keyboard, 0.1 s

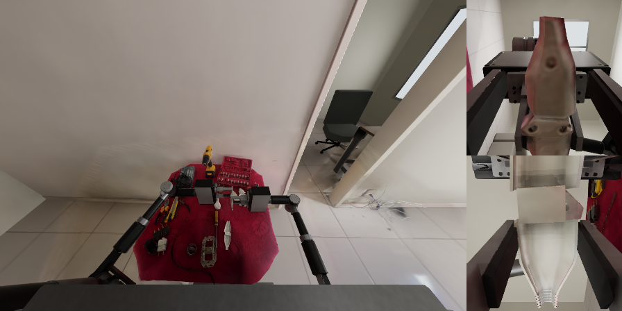R 2 566 352, -100 0 0, 0 100 0, 30. L -19 568 396, 100 0 1, 0 -100 1, 45. Base. Camera 718, 0 63 77, 100 0 0

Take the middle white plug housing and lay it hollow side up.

R> d8 f2 s2 k1 l3 x30 L> a11 f2 k1 j2 x5
